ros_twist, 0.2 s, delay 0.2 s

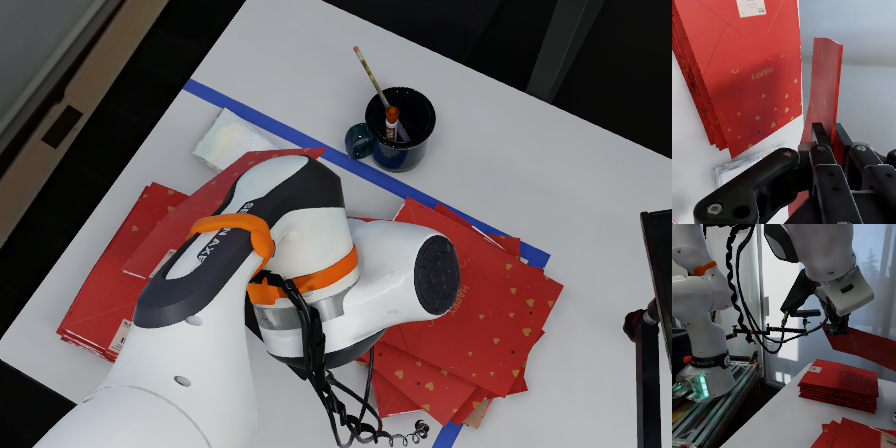R 434 -14 276, 28 65 -70, 34 62 71, 10. Camera 50 -183 1251, 40 5 -91, 12 -99 0

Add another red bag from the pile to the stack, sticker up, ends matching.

twist: {linear: {x: -0.028, y: 0.088, z: -0.036}, angular: {x: 0.03, y: 0.04, z: 0.30}}
gripper: {position: 0.000}
